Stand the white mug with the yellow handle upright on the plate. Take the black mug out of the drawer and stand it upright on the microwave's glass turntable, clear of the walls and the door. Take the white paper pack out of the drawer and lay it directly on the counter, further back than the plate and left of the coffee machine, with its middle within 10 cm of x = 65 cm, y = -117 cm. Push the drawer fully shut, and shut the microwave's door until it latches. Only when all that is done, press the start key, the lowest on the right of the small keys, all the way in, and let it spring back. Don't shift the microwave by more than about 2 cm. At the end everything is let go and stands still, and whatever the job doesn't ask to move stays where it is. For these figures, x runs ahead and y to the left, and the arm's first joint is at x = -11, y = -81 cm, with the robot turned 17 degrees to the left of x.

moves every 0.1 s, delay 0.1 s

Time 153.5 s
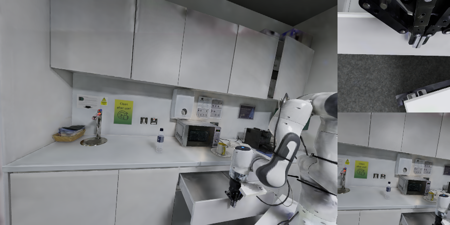C506 R609640389501600499403501478000e676483370

R486508516
R487507519
R487507524
R485507534
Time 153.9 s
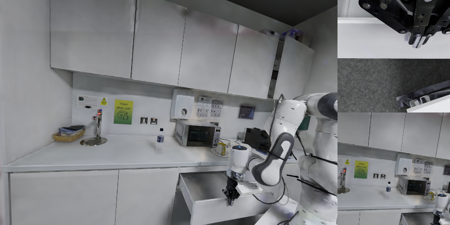C506 R608640393501600499402501478000e673484373

R483507542502500501500
R482507551506501502500
R482507556510502502500
R483507552511504503500
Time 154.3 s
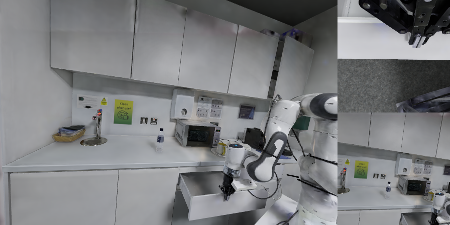C506 R606640403501600503403502478000e671485376

R483507552512505504500
R482507550512506505500
R482508543511505504500
R482508544512505504500
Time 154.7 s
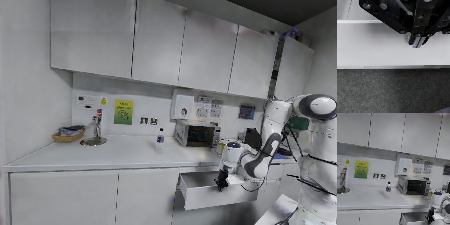C506 R604640418499599516402502481000e669486379

R481509546512505504500
R481509543511505504500
R481509546511504504500
R480509549512504504500
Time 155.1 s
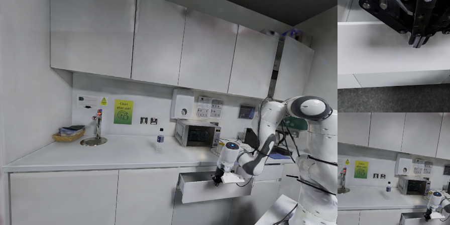C506 R602639430498596528401502486000e665488382

R481509545511503503500
R481509548512503503500
R481509550513503503500
R482510546512503503500
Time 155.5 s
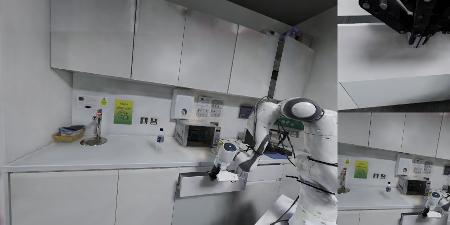C506 R600639442497592540401501489000e660490384

R482510545510503502500
R483510542508502502500
R485510534506501501500
R486510530504500501500
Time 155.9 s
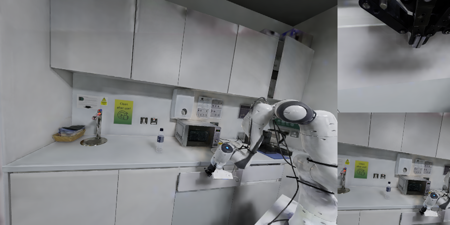C506 R597639453497588548400501492000e656493385

R487510525
R488510521
R489510518
R489510516
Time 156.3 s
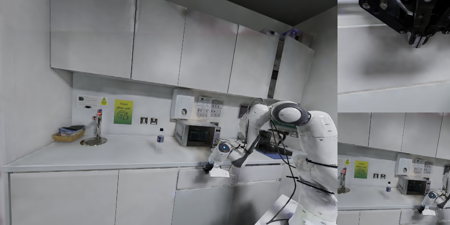C506 R596639459497586550400501493000e653495387

R490510515
R490511514
R490511514
R490511513
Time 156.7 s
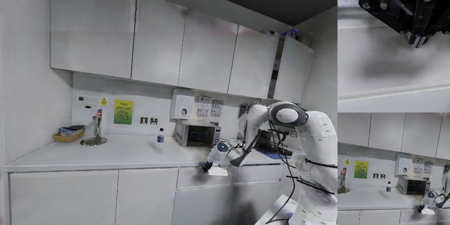C506 R595639462497586551400501493000e652496387

R490512510498498501500
R490511510
R490511510
R490511510
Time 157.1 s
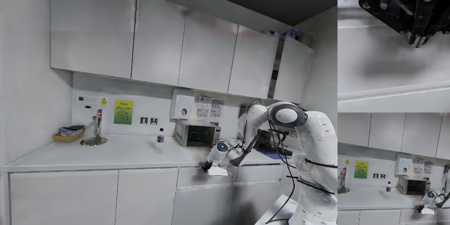C506 R595639462497586551400501493000e653496387

R490511510
R490511510
R490511510
R490511510
R490511510
R490511510
R490511510
R490511510
R490511510
R498507498
R506503486
R514498475
R514498474
R523481472500501501500
R531464475502502501500
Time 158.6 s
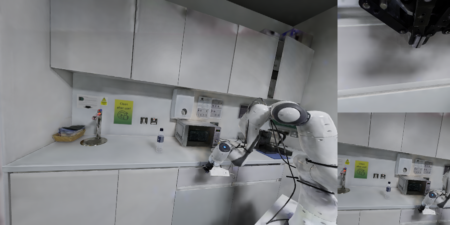C506 R598637459497586551400501493000e657493386

R536447483505503501500
R539436488506504501500
R539430493506503501500
R539429495506503501500
